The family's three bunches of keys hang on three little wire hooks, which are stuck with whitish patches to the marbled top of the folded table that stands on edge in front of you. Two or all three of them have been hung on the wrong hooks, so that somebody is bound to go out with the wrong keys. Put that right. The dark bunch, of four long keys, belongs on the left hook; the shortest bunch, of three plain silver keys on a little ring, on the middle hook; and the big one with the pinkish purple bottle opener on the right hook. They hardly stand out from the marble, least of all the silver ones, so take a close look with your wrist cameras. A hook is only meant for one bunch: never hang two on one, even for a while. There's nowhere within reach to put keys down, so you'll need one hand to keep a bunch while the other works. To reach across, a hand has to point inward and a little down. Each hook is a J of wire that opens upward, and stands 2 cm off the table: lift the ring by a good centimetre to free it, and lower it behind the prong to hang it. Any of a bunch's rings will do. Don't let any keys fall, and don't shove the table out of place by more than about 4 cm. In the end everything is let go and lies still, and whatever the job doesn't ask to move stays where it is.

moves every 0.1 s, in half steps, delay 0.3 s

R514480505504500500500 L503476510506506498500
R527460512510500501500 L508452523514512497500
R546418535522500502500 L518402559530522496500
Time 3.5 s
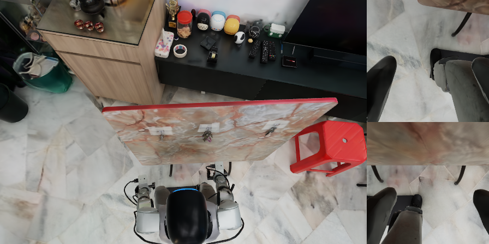C570 R548831293498588548600500504075e546749251 L444840274489592538598505518075e458751242

R558390556530500504500 L526374586538528495500
R572376553532500504500 L524354588545532493500
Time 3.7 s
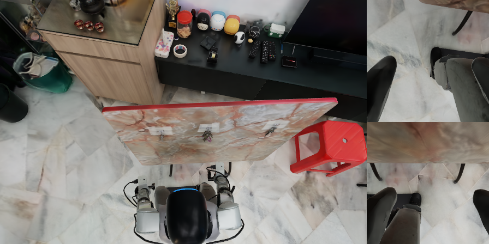C570 R550831291498588547600499505075e546750247 L444839272489592538598504518075e458752237

R574372554532500504500 L526350584545534493500
R581370550532502504500 L526348578545534493500
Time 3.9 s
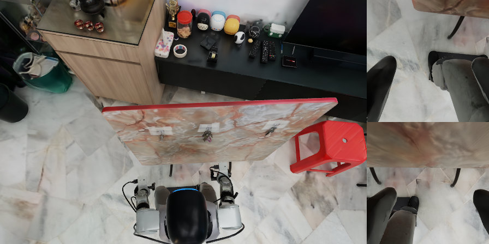C570 R553827292498586551600499505075e548751240 L445835274492590543599502514075e459752229

R581372546532502504500 L531348576545534493500
R583372542534504504500 L527348572545534493500
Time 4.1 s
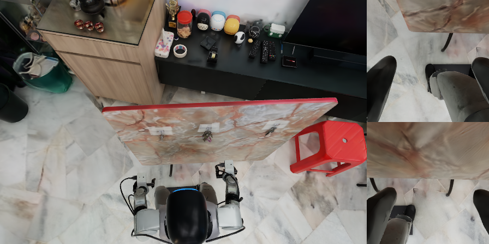C570 R561815297497581559600499506075e552750234 L447820281499583556600499503075e457750221

R585370538534506504500 L523348568543532493500
R585368538534506502500 L520354562541530493500
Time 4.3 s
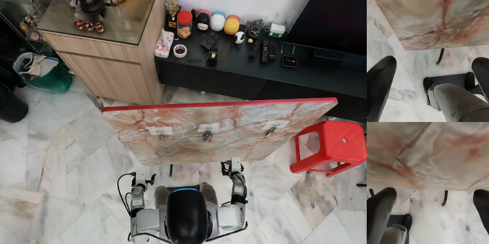C570 R567805301496575566600500507075e556748231 L449808287507576565600497492075e454748217

R588366536534508502500 L520360558541528493500
R586366536534510502500 L515386547534522494500
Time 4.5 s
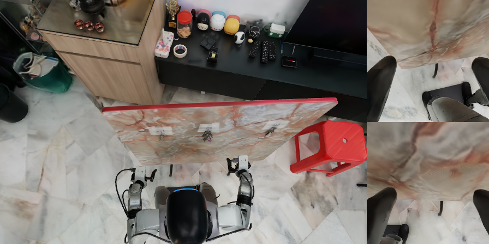C570 R574795304495569572600500507075e560746230 L452796293516567573598497481075e451746216

R586364536536510503500 L509410537526518496500
R584360534538512501500 L502446522516510499500
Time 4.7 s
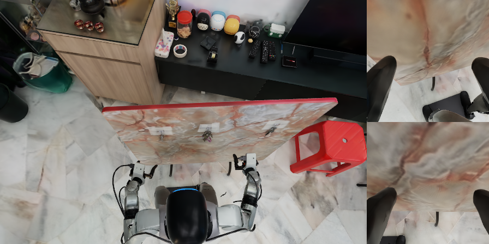C570 R579787306495564577600500506075e563745230 L453787297523560576597497474075e449745216

R584358532538516499500 L499468512510504501500
R578364530538518501500 L498482506506500500500
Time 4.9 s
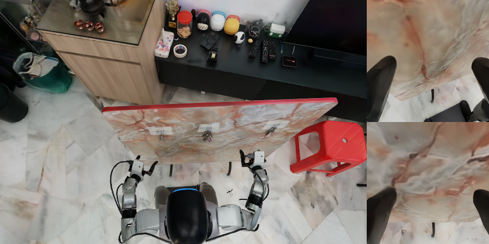C570 R585777310496557582600501504075e566743231 L455778301530552580594497467075e447745218

R574368527536518501500 L496482506506500502500
R561394518530514500500 L496484506
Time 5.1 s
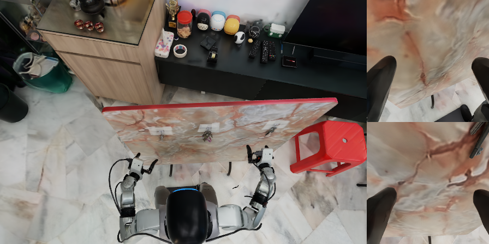C570 R593763314499547588600500501075e569741234 L456773303534548581593498463075e445744219

R549416512522512500500 L496486506
R530448502514508499500 L496490504
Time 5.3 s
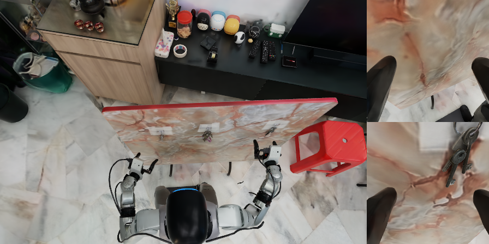C570 R597755316502540592600500498075e571740236 L456773303534548581593498462075e445744219

R520464499510506499500 L498494502
R512478497506504498500 L498496502
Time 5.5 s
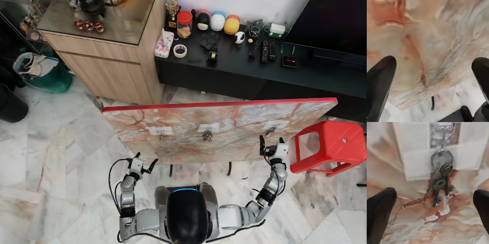C570 R603746319506531595600501494075e573738239 L456772304534547581593498462075e445744219

R510480499506502498500
R510480499506502498500
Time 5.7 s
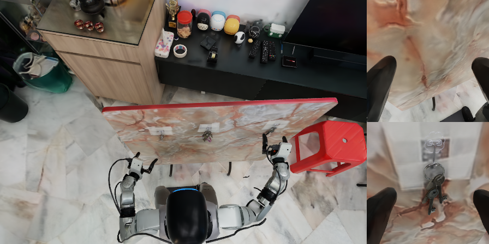C570 R605743320507529596600501492075e573737239 L456772304534547582593499463075e445744219

R510480499506502498500
R508482499
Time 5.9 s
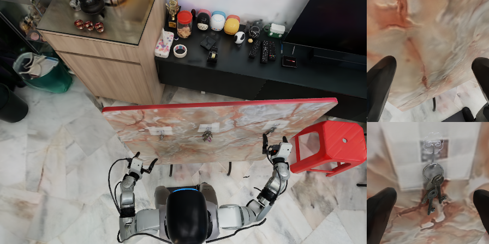C570 R605743320507528596600501492075e573737239 L456771304534546582593499462075e445744219

R504486500
R502492500
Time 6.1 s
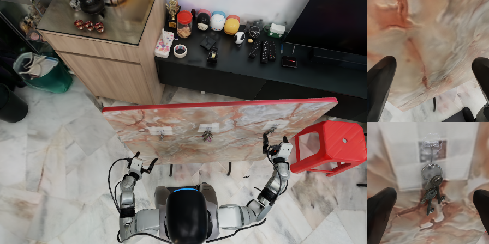C570 R605742319508528596600501492075e574737239 L456771304534546582593499462075e445744219

R500494500
hold
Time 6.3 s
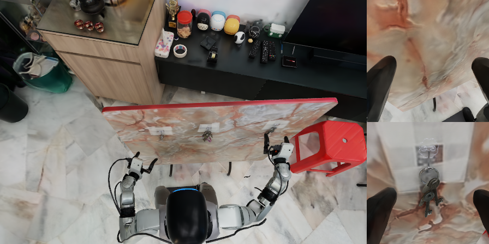C570 R606741319508527596600501491075e574737239 L456771304534546582593500462075e445744219

hold
hold
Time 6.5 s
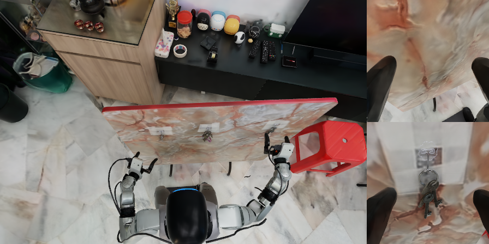C570 R606741319508526596600501491075e574737239 L456771304534546582593500462075e445744219

hold
Le476482498
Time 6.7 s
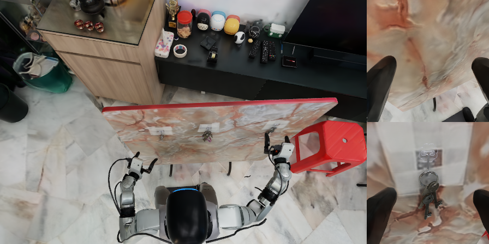C570 R606740319508526596600501491075e574737239 L456771304533546582593499462075e445744219

Le454464499
L506502498e440448502
L508504497498498494500e443446508
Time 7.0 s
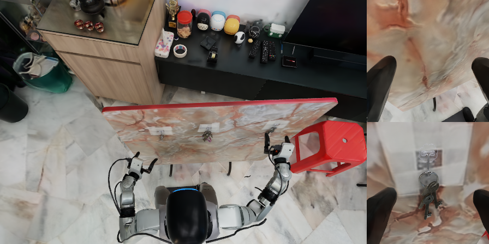C570 R606740319508526596600501491075e574737239 L455771304533546582593500463075e444743219

L502504496e443438516
L496504496e442432524
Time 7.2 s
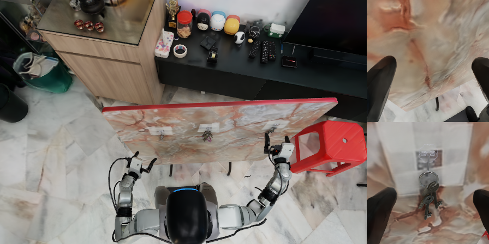C570 R606740319508526596600501491075e574737239 L455771304533547582592502462075e441741219

L492504497e445428534
L490504499e451426543
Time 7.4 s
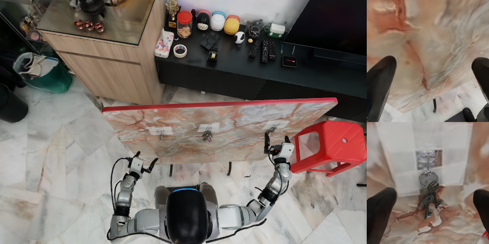C570 R606740319508526596600501491075e574737239 L456771304534546582592500461075e437738219

L486504499498494500500e458424551
L480508497496492502500e466424558
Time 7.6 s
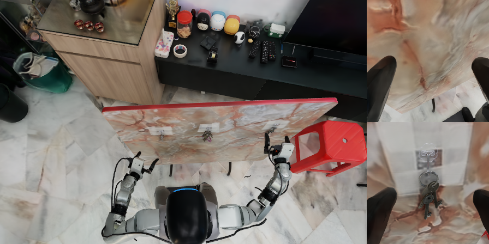C570 R606740319508526596600501491075e574737239 L457771304536545581592499460075e432732222

L476510494496492504500e473426564
L473510492496490504500e483430567
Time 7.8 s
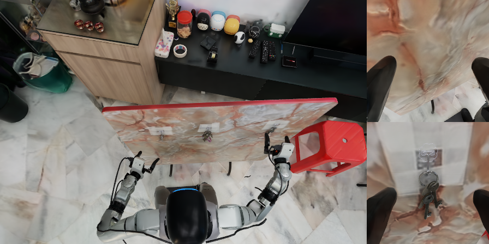C570 R606740319508526596600501491075e574737239 L459770304537545582591499459075e428727225

L467514488494490506500e490440561
L459514485494490506500
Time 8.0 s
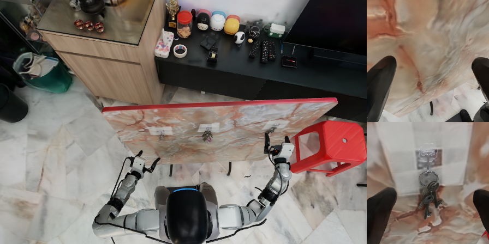C570 R606740319508526596600501491075e574737239 L460770305538544581591498459075e425722230

L457512487493488508500
L464498499499490508500
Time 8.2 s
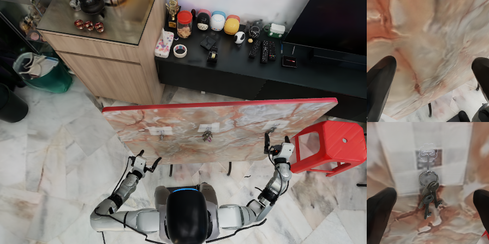C570 R606740319508526596600501491075e574737239 L461770305539543581591497458075e424719235

L477488510506496506500
L491488507
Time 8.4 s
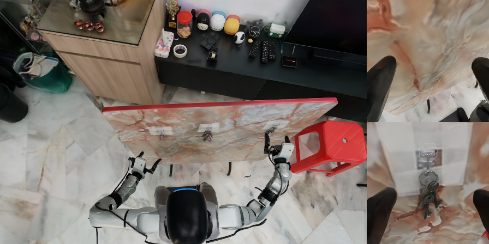C570 R606740319508526596600501491075e574737239 L460771304539545580591496459075e424716238

L496494504
hold
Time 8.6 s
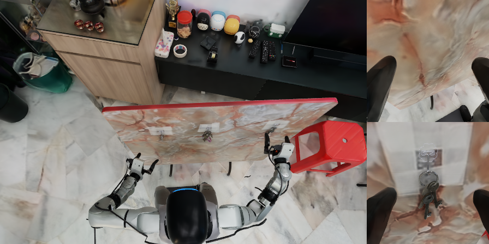C570 R606740319508526596600501491075e574737239 L457772303534547581593498463075e424714238

L500504496
L500504498
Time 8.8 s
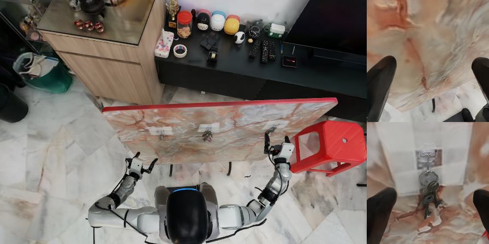C570 R606740319508526596600501491075e574737239 L456771304534545583593499463075e424714239

hold
hold
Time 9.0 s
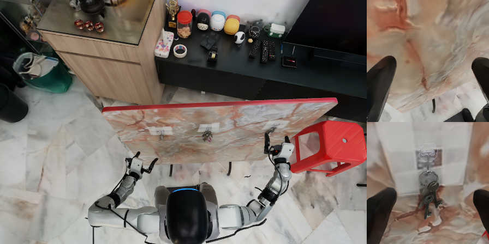C570 R606740319508526596600501491075e574737239 L456771304534545582593499462075e424713239

hold
Re517482483
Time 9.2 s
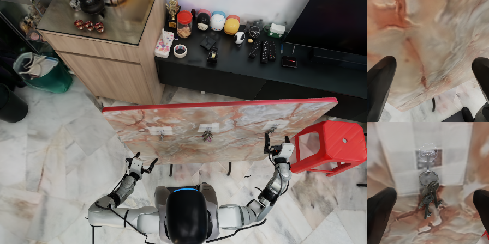C570 R606740319508526596600501491075e574737239 L456771304534546582592499462075e424713239

Re532462468
R496502504e541444465
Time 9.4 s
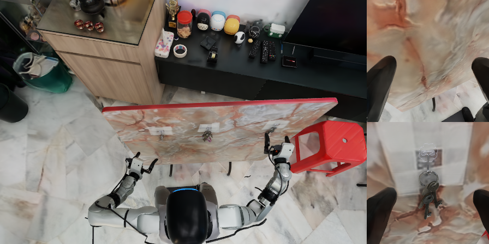C570 R606740319508526596600501491075e574736239 L456771304534546582592499462075e424713239

R494502506502500506500e538438473
Re538426481
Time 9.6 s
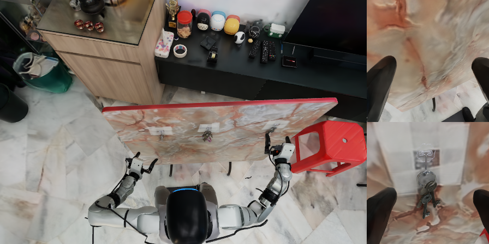C570 R607740319509526596600500491075e575735238 L456771304534546582592499462075e424713239

R508506497e535416487
R513510493500506502500e530410498
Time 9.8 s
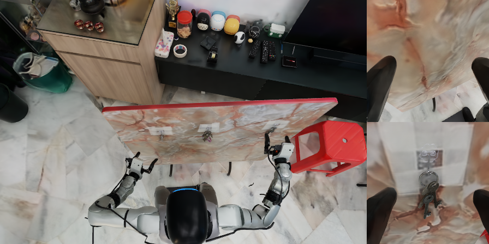C570 R606740319508526596600500492075e579730235 L456771304534546582592499462075e424713239

R517512491498508502500e525408512
R521510487498510502500e518408525
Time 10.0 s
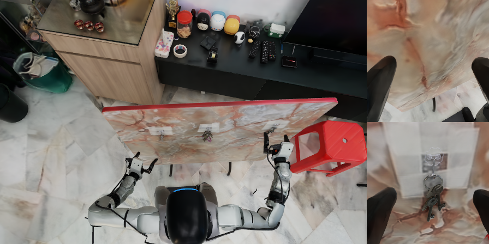C570 R605739320506526596600500494075e581726234 L456771304534546582592499462075e424713239

R527510486496512502500e509412537
R533510482496514498500e500418548
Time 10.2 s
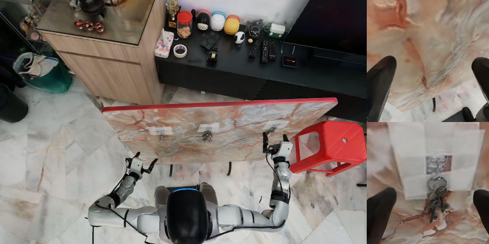C570 R604739321504525597600500495075e584720234 L456771304534546582592499462075e424713239

R538508481496514496500
R544510471494514494500
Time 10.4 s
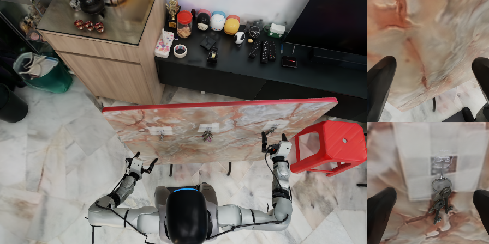C570 R602739321503524597600502497075e585712236 L456771304534546582592499462075e424713239

R542504473495512492500
R531486488499508490500
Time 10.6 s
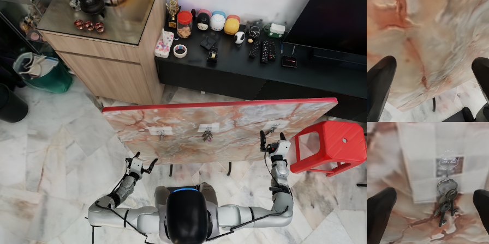C570 R601739323502523597600505497075e586707240 L456771304534546582592499462075e424713239

R518486495501506492500
R513502491496504496500
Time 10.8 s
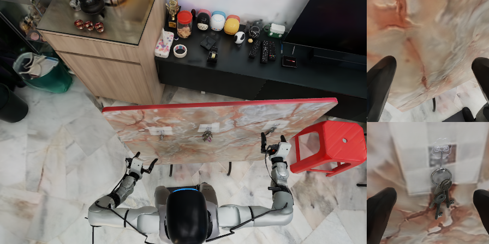C570 R603742320505526596600505494075e586706241 L456771304534546582592499462075e424713239

R507512490494502498500
R503512492
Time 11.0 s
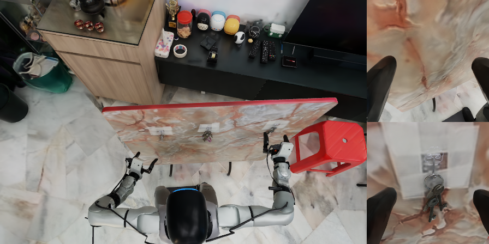C570 R605739320507524597600502492075e586704241 L456771304534546582592499462075e424713239

R502508496
R500506496
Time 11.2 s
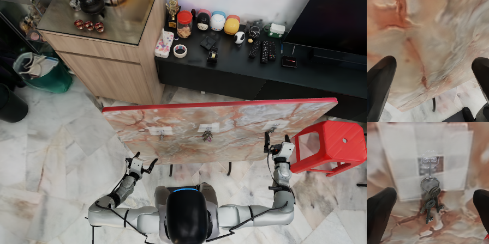C570 R606739320508524597600501491075e586704241 L456771304534546582592499462075e424713239

hold
hold
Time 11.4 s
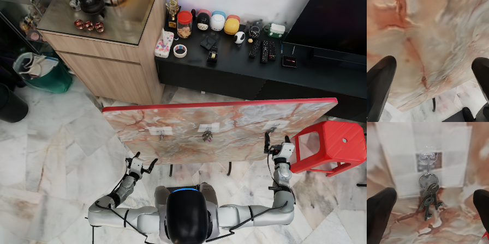C570 R606740319509525596600501491075e586703241 L456771304534546582592499462075e424713239

hold
hold
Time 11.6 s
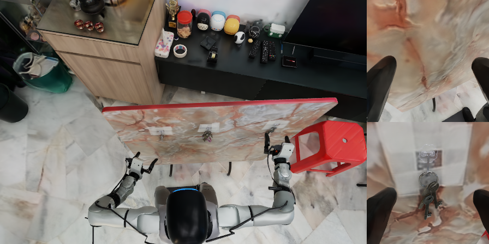C570 R606740319509526596600501491075e586703241 L456771304534546582592499462075e424713239

L516482505510494497500
L529464512521488493500
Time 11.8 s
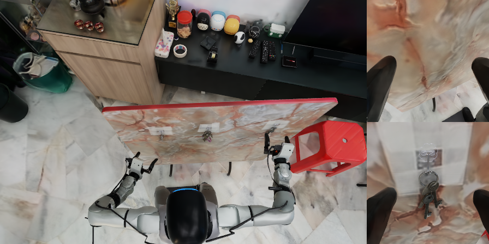C570 R606740319509526596600501491075e586703241 L456771304534546582592499462075e424713239

L559430522539480489500
L572408529551474486500
L582396532557472484500
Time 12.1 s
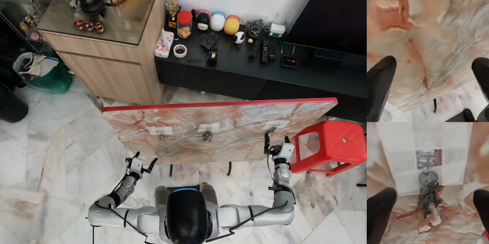C570 R606740319509526596600501491075e586703241 L456770305532544584594500465075e424714239

L576394530559472486500
L559416522547478491500
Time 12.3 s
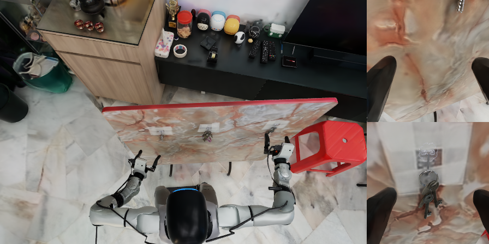C570 R606740319509526596600501491075e586703241 L461765307527533591596501471075e425717240

L541432517536484495500
L520460507520492497500
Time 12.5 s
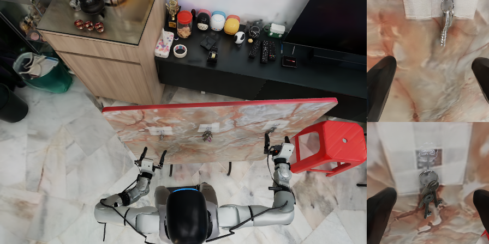C570 R606740319509526596600501491075e586703241 L467759309522520596598500478075e426722241

L510478503510498499500
L502490500
